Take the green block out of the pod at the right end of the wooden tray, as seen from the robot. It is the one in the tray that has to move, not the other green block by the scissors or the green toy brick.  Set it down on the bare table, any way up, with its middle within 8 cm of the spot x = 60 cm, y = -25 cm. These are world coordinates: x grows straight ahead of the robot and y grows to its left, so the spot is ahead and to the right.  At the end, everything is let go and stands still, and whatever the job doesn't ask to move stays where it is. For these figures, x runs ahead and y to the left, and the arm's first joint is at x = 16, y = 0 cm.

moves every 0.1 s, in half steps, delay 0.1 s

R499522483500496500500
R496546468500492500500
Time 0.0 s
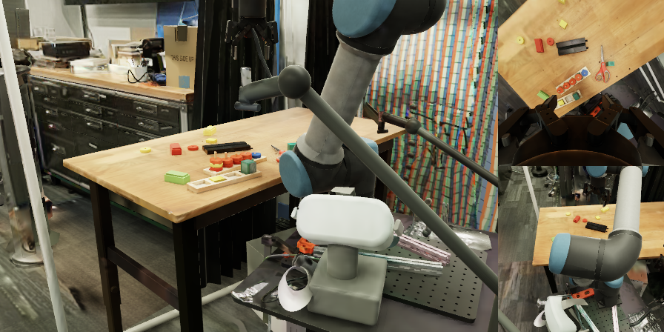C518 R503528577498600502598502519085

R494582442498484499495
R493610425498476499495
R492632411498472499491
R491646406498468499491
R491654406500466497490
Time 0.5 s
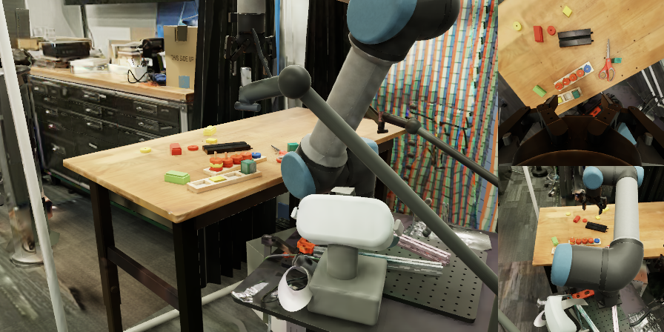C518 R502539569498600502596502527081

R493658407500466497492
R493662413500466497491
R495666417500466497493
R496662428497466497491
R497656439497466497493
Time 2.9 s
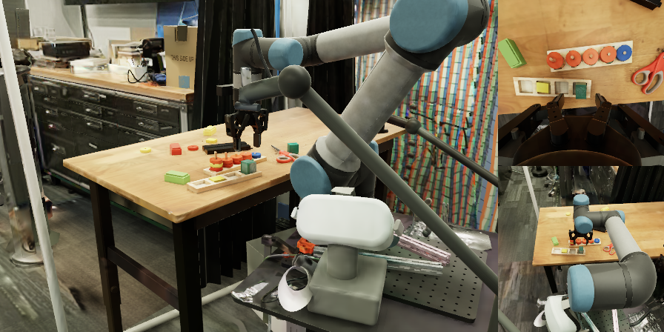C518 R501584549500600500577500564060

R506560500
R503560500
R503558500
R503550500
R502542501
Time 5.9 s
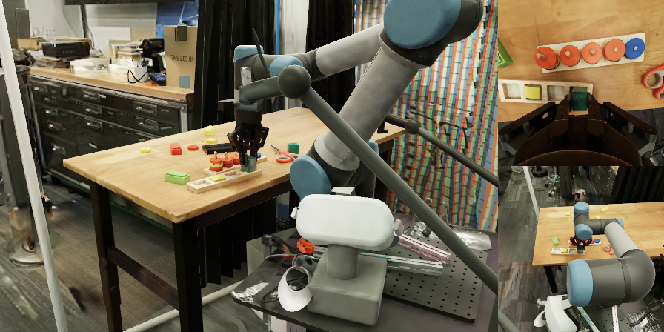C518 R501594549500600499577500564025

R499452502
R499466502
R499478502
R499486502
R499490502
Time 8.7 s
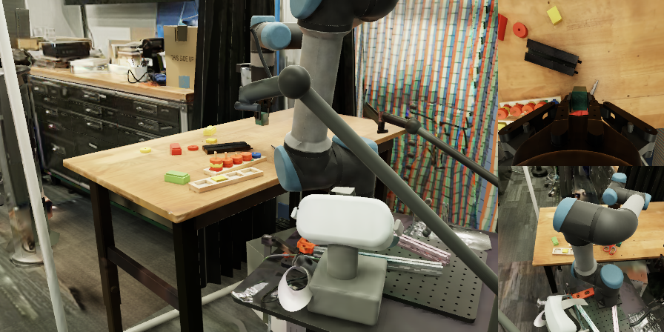C518 R513576614500600500577500564025

R535566677
R532580656
R523590615
R516594580
R511584546
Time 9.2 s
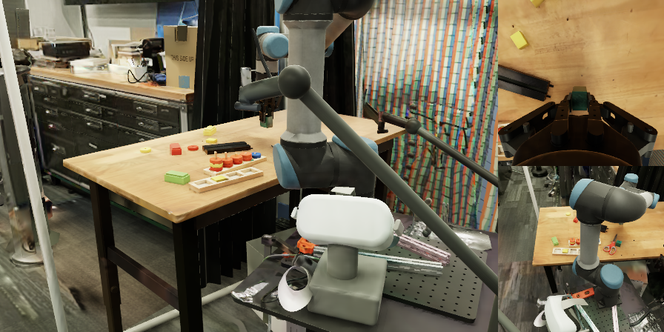C518 R518585639500600500577500564025

R505572525
R504560511
R502550504
R503538500
R501528498
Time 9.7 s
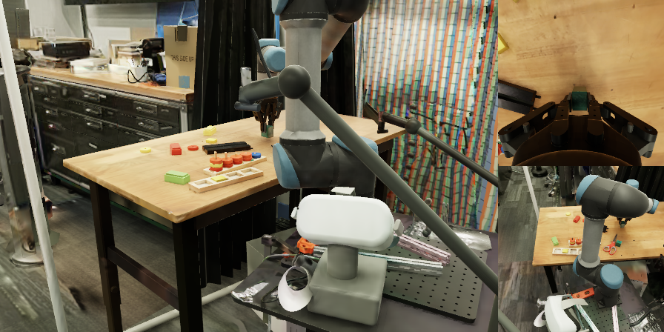C518 R518595644500600500577500564025

R501520498
R501514498
R501510498
R503508497
R503508497
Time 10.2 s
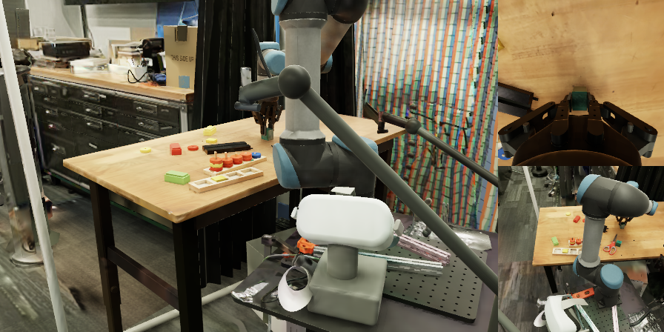C518 R518597644500600500577500564025

R503506497
R501506498
hold
hold
hold
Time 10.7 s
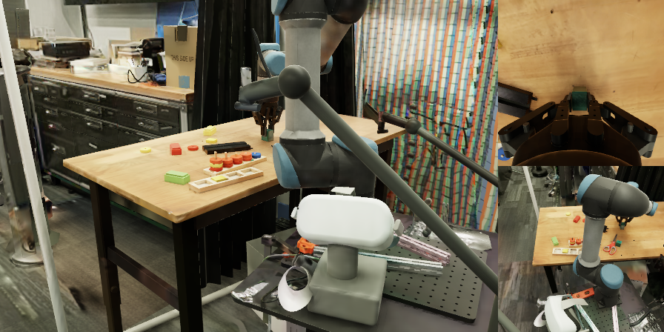C518 R519598644500600500577500564025

R498500499500500500519
R498500499500500500519
R498500499500500500519
R498500499500500500519
R498500499500500500518
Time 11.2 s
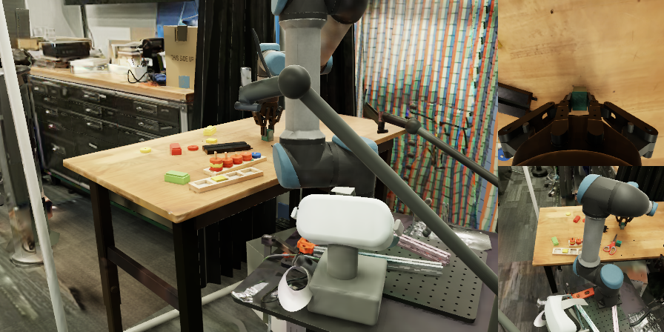C518 R519598644500600500577500564034

hold
hold
hold
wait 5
R502482501500500500524
R502466501500500500524
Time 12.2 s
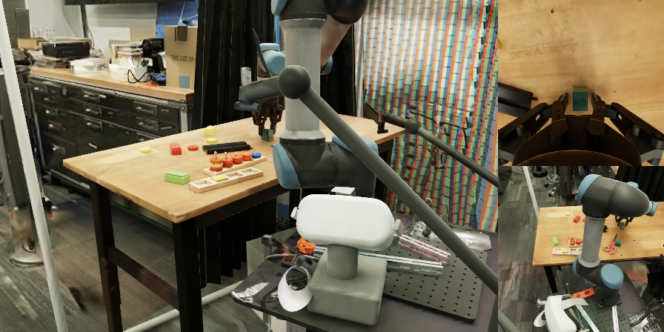C518 R519598643500600500577500564044

R502432501500500500540
R502400501501500498540
R502392501501500498531
R502392501501500498517
R500412500500500500508
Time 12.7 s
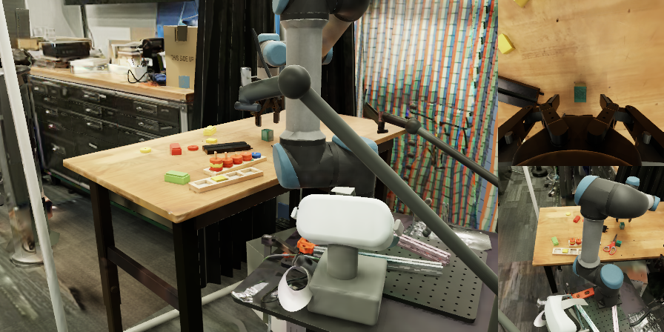C518 R519588643500600500577500564080

R500432500
R500454500
R500468500
R502480501
R502486501
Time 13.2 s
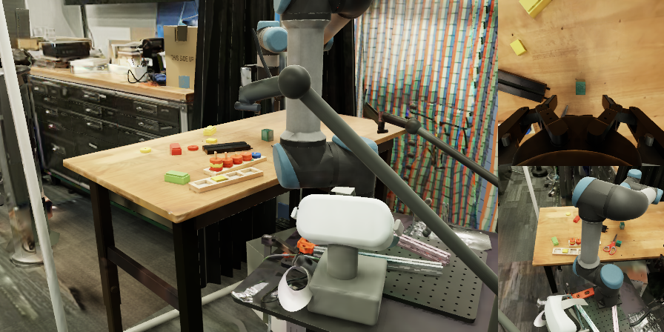C518 R519579643500600499577500564085

R502490501
R502492501
R502494501
hold
hold
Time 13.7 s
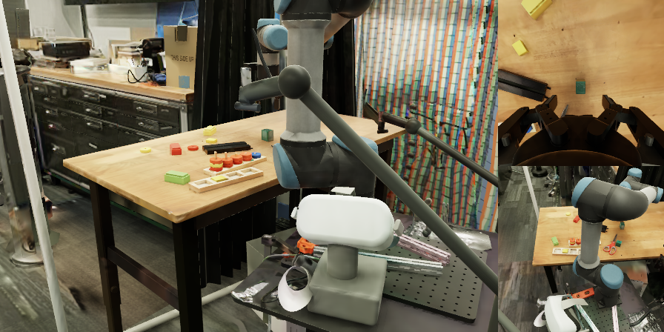C518 R519578643500600499577500564085

hold
hold
hold
hold
hold
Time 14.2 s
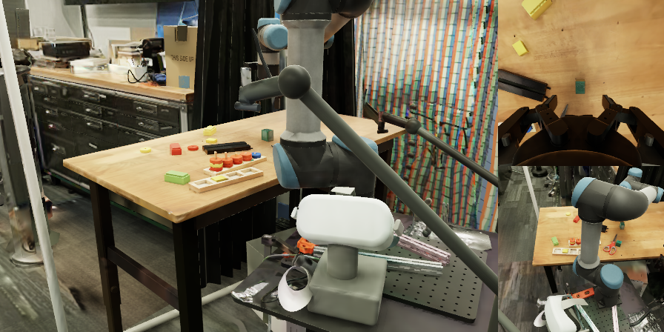C518 R519578644500600500577500564085

hold
hold
hold
hold
hold
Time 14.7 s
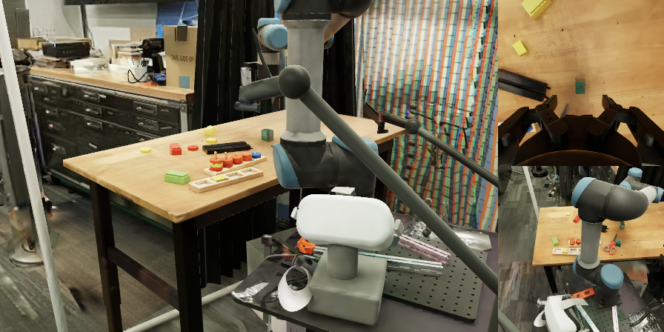C518 R519578644500600500577500564085

hold
hold
hold
hold
hold
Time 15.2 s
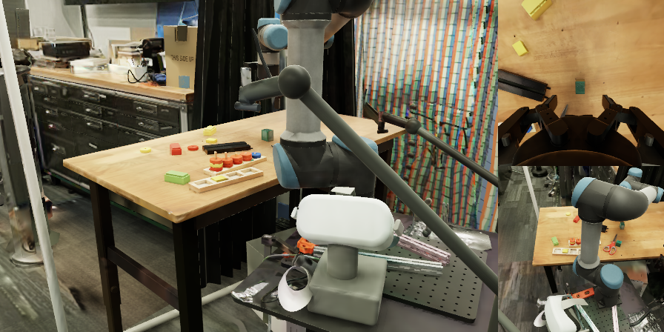C518 R519578644500600500577500564085

done
